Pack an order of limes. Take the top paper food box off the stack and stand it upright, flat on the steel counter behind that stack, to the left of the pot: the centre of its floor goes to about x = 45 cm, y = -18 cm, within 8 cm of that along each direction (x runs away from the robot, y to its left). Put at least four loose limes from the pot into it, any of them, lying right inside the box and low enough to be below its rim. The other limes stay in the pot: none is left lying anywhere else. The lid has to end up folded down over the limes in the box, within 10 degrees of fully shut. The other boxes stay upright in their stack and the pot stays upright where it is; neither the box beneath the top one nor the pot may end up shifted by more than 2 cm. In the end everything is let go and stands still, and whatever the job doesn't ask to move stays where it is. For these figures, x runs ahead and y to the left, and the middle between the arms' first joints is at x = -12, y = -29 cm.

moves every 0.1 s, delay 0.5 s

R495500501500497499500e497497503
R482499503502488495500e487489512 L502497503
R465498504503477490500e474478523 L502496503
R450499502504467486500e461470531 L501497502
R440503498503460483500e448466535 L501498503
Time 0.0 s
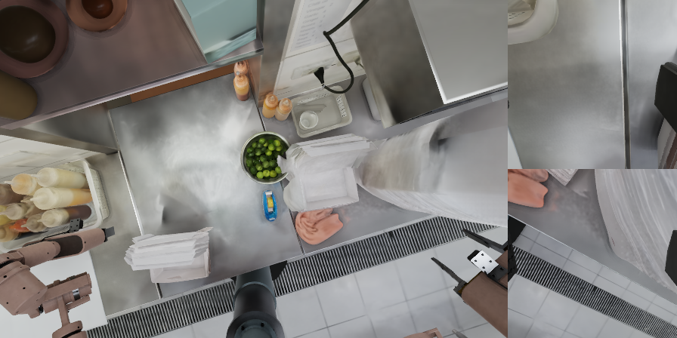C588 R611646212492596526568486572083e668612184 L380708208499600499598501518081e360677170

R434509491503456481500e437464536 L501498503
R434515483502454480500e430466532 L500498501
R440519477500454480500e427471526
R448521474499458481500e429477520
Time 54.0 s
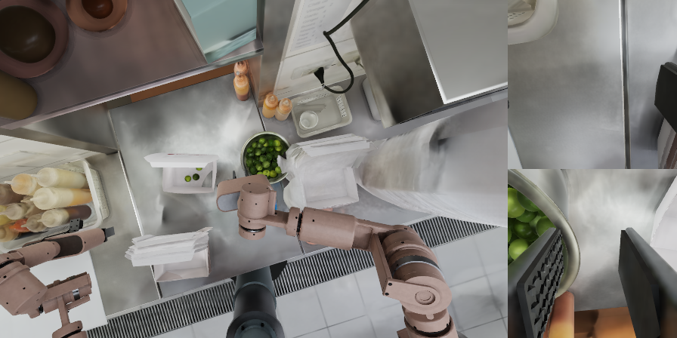C588 R499710256495592539402502482030e568613219 L380708208499600499598501518081e360677170

hold
R501505504e500505502
R502515513497500499500e500517508
R506529522494500498500e500532513
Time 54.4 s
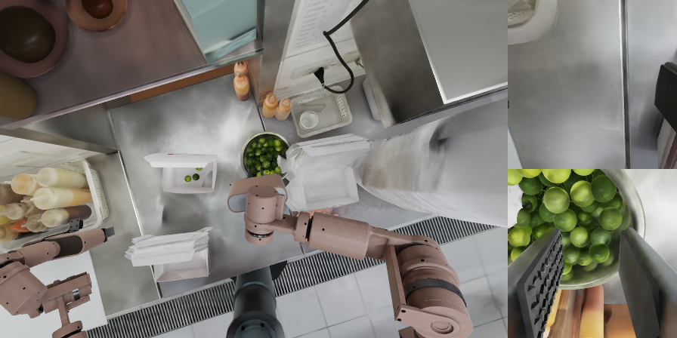C588 R504708257499592540402507482030e570607217 L380708208499600499598501518081e360677170

R512539525492501497500e500541514
R516540521492501497500e500540512
R513530513494501498500e500528507
R506514504497501499500e499513503
R501504500
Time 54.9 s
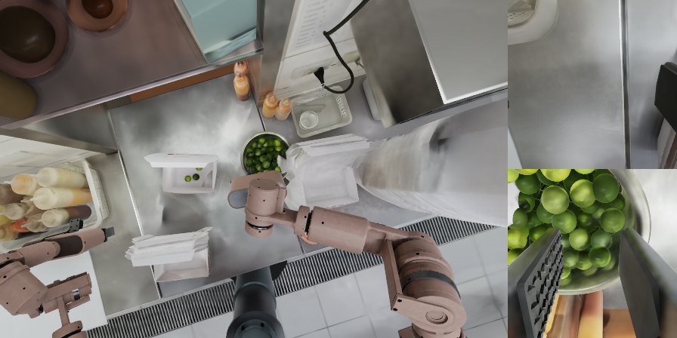C588 R505712260500593537402507481030e570611219 L380708208499600499598501518081e360677170

hold
hold
hold
R500504502e499503500
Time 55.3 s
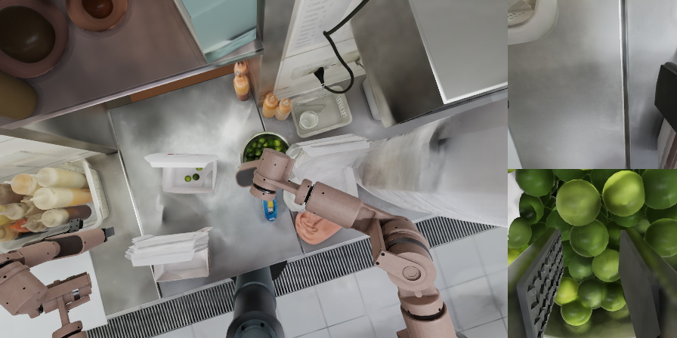C588 R511725268504596528402510482030e570623223 L380708208499600499598501518081e360677170

R500512505e498509501
R500514505e497511501
R499508502e498506501
R499502500
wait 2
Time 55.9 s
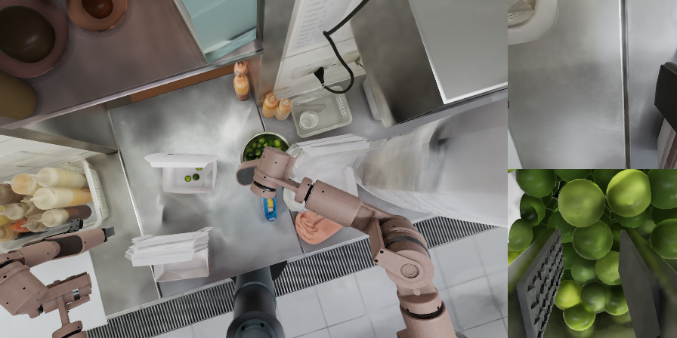C588 R510727269504596528402509482030e570625223 L380708208499600499598501518081e360677170

hold
R501500500500500500481
R500500500500500500481
R500500500500500500490
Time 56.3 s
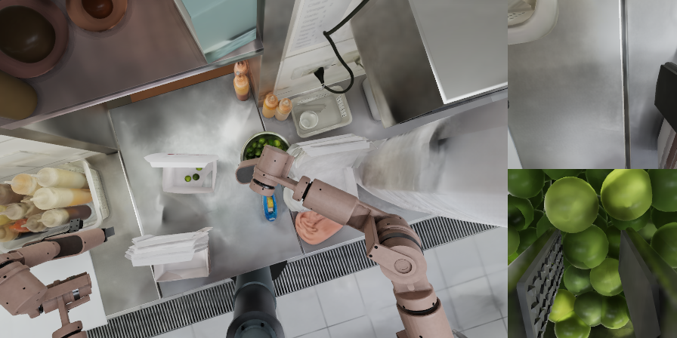C588 R510729269503596528402509482030e569627223 L380708208499600499598501518081e360677170

R500500500500500500490
R501500500500500500490
R500494500
R499488499
R499489499
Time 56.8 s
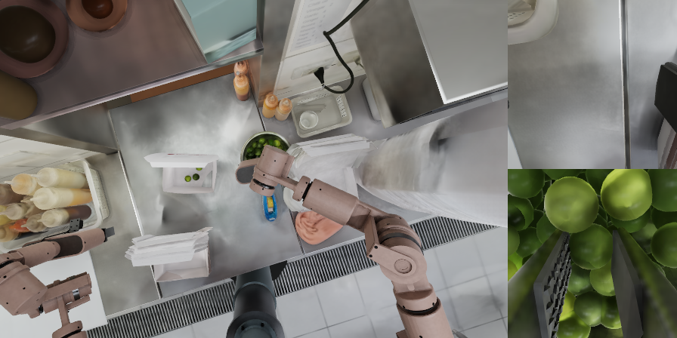C588 R510729269503596528402509482021e569626223 L380708208499600499598501518081e360677170

R499495500
hold
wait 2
R495490494500500501490e502493499
R482464481501501505490e505478496
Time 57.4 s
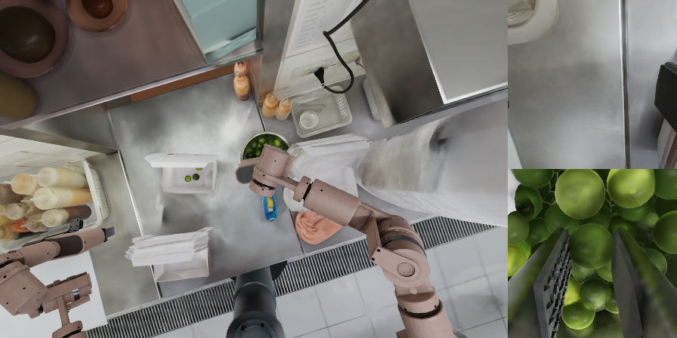C588 R511726270504596529402510482021e570625223 L380708208499600499598501518081e360677170

R471434466502502509490e510461492
R469417457503501511490e514452488
R475420459504500510490e514454486
R485445472504499506490e509468489
R494476488502499503490e504486495
R499494498
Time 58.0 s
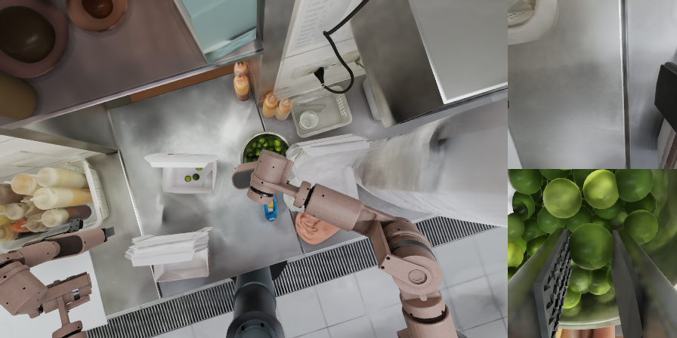C588 R506717264500596529402505483021e571620222 L380708208499600499598501518081e360677170

hold
hold
hold
hold
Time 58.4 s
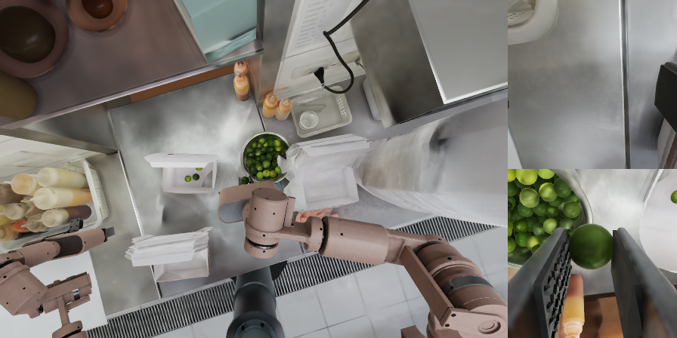C588 R496690249488594533402494483021e575605218 L380708208499600499598501518081e360677170

R492504501500501501490e495505501
R473516505499502505490e486521505
R450533508497504510490e475541509
R435550507494506514490e467559508
R431565503493508515490e463571503
R435575497491510514490e461577495
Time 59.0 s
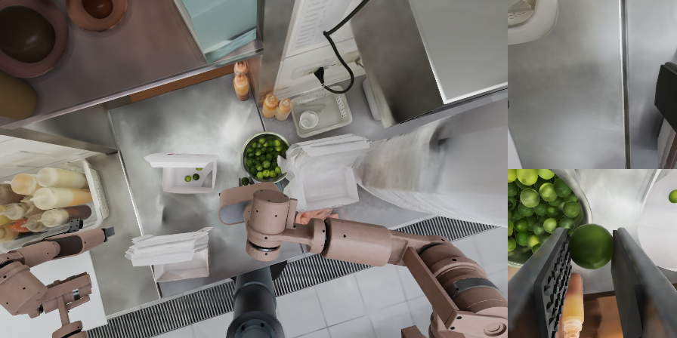C588 R496690249488594533402493484021e574606218 L380708208499600499598501518081e360677170

R445579489490511511490e463575487
R459576483490511508490e468566481
R473564480492509505490e477551481
R486542484495506503490e486531487
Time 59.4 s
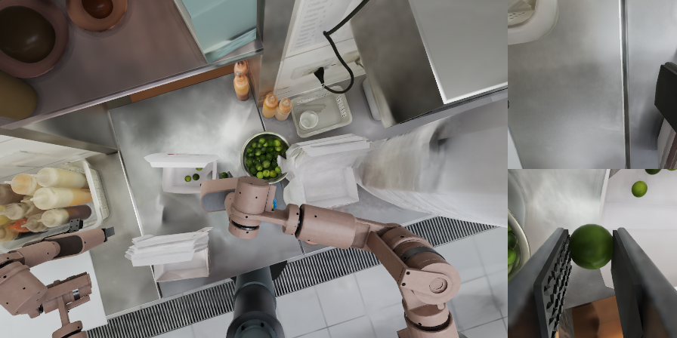C588 R473708255474592530403475494021e563626219 L380708208499600499598501518081e360677170

R494518491497502501490e495512494
R499504498
hold
hold
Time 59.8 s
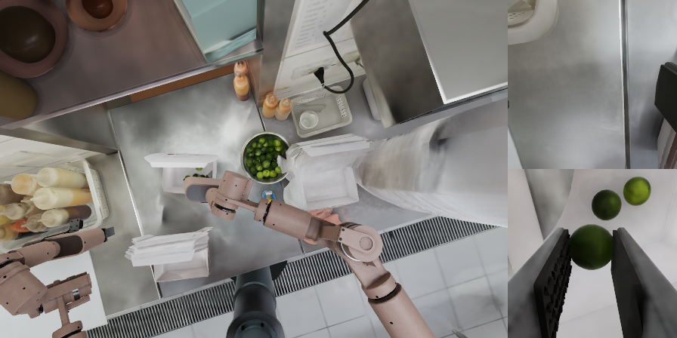C588 R455737250467591523408463512021e551649215 L380708208499600499598501518081e360677170

hold
R500500499500500500514
R500500499500500500508
hold
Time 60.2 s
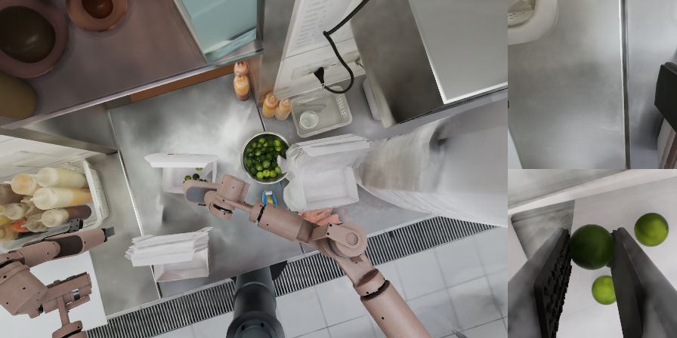C588 R454741248466592522408463515021e549655213 L380708208499600499598501518081e360677170

hold
hold
hold
hold
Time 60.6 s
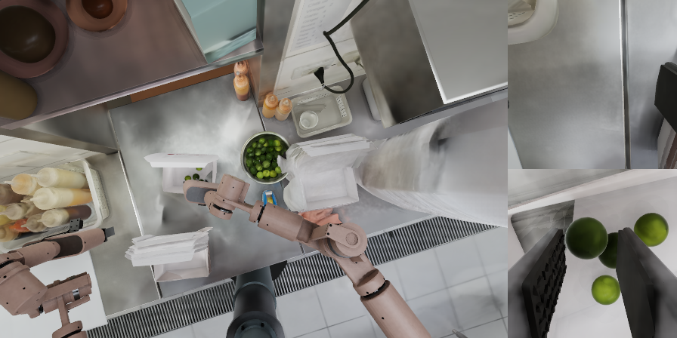C588 R454741248466592522408463515031e549655213 L380708208499600499598501518081e360677170

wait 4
R496487503502500501500e500493501
R488452510506499503500e501474505
R481412514511498506500e503451507
R480387511514498507500e506435505
R484385503515497506500e507431500
R490402496514497505500e507439496
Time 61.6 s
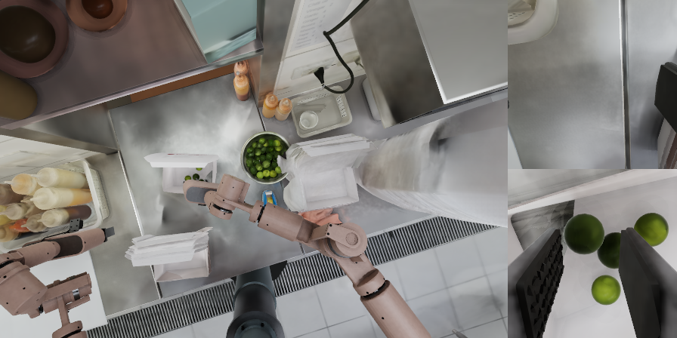C588 R453741249466591522408463515030e549653213 L380708208499600499598501518081e360677170

R495436495509497503500e506459495
R499472498504498501500e503482497
R500493500
hold
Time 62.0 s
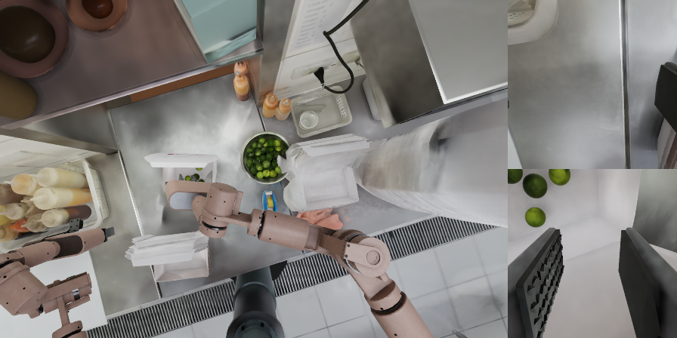C588 R445700252458583536412453505030e550634214 L380708208499600499598501518081e360677170

hold
hold
R507506531498509505500e506509506
R526520590495526514500e519528517
